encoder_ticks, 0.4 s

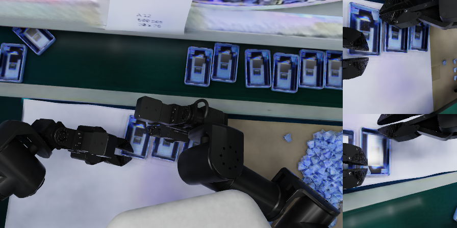R joints -21 -12 58 -121 48 75 79, 309 83 46, 5 50 -86, 99 -12 -1, 4. L joints 15 63 -16 -138 1 32 -60, 228 133 47, -9 -59 -80, -99 13 1, 11. Camera 185 18 953, 17 1 -98, 7 -100 0
1815,1907,2705,673,2589,2906,2944,4,2219,2761,1860,478,2060,2412,1368,11

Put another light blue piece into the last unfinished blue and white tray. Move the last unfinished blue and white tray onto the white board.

1813,1752,2696,481,2599,2927,3055,29,2282,2783,2072,472,2170,2483,1355,13
